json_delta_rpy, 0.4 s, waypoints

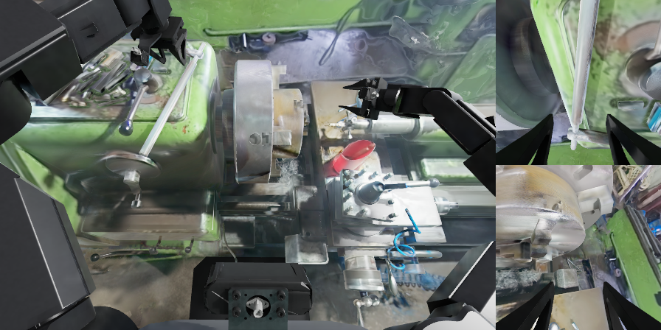R 572 -263 -13, 49 72 -50, 81 -16 57, 49. L 592 199 100, 0 -12 -99, 22 97 -12, 53. Camera 111 7 547, 41 1 -91, 1 -100 0

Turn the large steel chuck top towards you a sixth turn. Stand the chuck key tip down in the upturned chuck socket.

{"right": {"position": {"x": 39.7, "y": 38.6, "z": 11.4}, "rotation": {"roll": -0.1, "pitch": -4.6, "yaw": 4.1}, "grip": 0.50}, "left": {"position": {"x": 6.6, "y": -2.3, "z": -12.5}, "rotation": {"roll": 6.7, "pitch": 2.9, "yaw": -3.9}, "grip": 0.51}}
